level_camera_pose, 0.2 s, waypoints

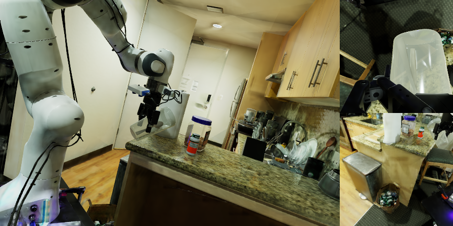R -56 241 939, -3 100 -3, -54 0 84, 82. Camera 341, 4 15 99, 97 -26 0
R486560485497600497446500584082

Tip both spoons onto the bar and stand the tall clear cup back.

R477562488484598489446500584042
